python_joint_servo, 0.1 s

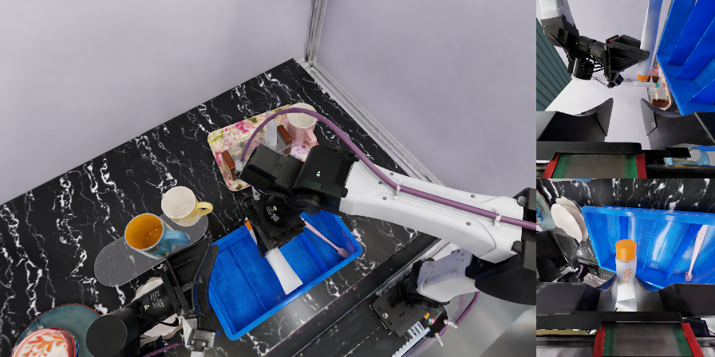R joints 32 95 85 -62 -16 37, 254 -67 176, 11 39 -91, -2 -92 -39, 30. L joints -22 101 34 78 71 77, 302 31 210, -5 -100 6, -3 -6 -100, 56. Camera 153 2 757, 35 -24 -91, -56 -83 0
right.servo_j([0.557, 1.664, 1.490, -1.083, -0.275, 0.647])
right.gripper.move(0.030)
left.servo_j([-0.376, 1.762, 0.595, 1.360, 1.240, 1.346])
left.gripper.move(0.056)

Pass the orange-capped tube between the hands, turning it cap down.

right.servo_j([0.440, 1.583, 1.442, -1.077, -0.505, 0.515])
right.gripper.move(0.000)
left.servo_j([-0.463, 1.755, 0.592, 1.359, 1.241, 1.344])
